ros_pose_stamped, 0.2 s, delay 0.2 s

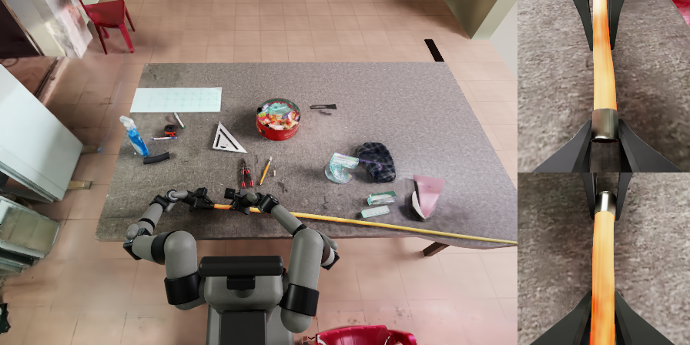R 419 70 31, 6 70 -71, 100 -10 -2, 17. L 430 163 22, -12 -83 -55, -99 15 -1, 20. Camera -172 -29 1256, 53 -2 -84, -2 -100 1
right_pose: {position: {x: 0.4191, y: 0.0698, z: 0.0307}, orientation: {x: -0.688, y: -0.620, z: -0.275, w: 0.260}}
right_gripper: {position: 0.0168}
left_pose: {position: {x: 0.4305, y: 0.1629, z: 0.0217}, orientation: {x: 0.572, y: -0.669, z: 0.311, w: 0.359}}
left_gripper: {position: 0.0205}

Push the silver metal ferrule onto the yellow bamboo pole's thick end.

right_pose: {position: {x: 0.4193, y: 0.0712, z: 0.0314}, orientation: {x: -0.683, y: -0.622, z: -0.277, w: 0.263}}
right_gripper: {position: 0.0000}
left_pose: {position: {x: 0.4272, y: 0.1476, z: 0.0214}, orientation: {x: 0.569, y: -0.670, z: 0.312, w: 0.361}}
left_gripper: {position: 0.0004}
